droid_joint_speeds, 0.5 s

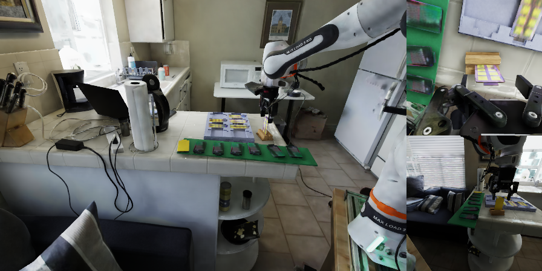R joints -5 0 -19 -123 -2 121 114, 480 -224 90, -3 -2 -100, 66 -75 -1, 85. Camera 225 698 460, 50 -74 -45, -83 -56 1

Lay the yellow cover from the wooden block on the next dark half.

[-0.07, -0.09, -0.21, -0.23, 0.85, 0.19, -0.81, 0.03]
